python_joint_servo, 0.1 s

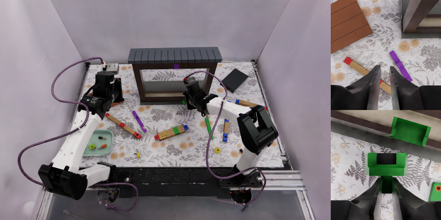R joints 33 101 64 -11 11 12, 384 -87 78, 66 20 -73, 28 -96 -1, 14. L joints -15 67 70 -39 -11 -8, 330 251 259, 81 -1 -58, -1 -100 1, 14. Camera -179 23 949, 51 2 -86, 0 -100 -2
right.servo_j([0.575, 1.760, 1.125, -0.192, 0.190, 0.217])
right.gripper.move(0.014)
left.servo_j([-0.254, 1.174, 1.219, -0.678, -0.194, -0.140])
left.gripper.move(0.014)

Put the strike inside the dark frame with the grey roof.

right.servo_j([0.590, 1.822, 1.178, -0.227, 0.384, 0.432])
right.gripper.move(0.000)
